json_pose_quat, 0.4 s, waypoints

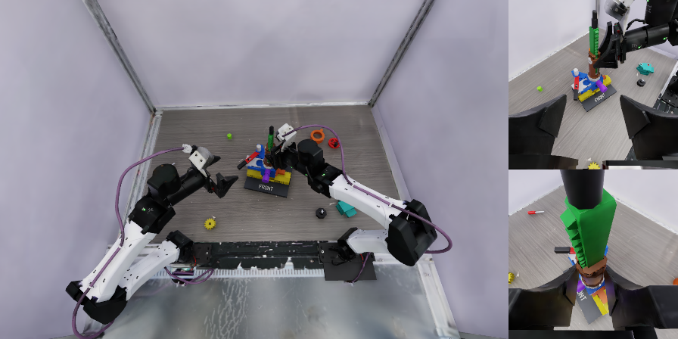R 316 -32 223, 70 67 -26, 69 -72 0, 40. L 199 117 318, 65 -75 -13, -76 -65 0, 89. Camera -164 11 956, 49 2 -87, -1 -100 -3
{"right": {"position": [0.316, -0.032, 0.223], "rotation": [0.226, -0.736, -0.298, -0.564], "gripper": 0.040}, "left": {"position": [0.199, 0.117, 0.318], "rotation": [0.275, 0.683, -0.314, 0.599], "gripper": 0.089}}

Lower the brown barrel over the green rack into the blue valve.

{"right": {"rotation": [0.227, -0.735, -0.300, -0.564], "gripper": 0.055}, "left": {"position": [0.200, 0.117, 0.318]}}
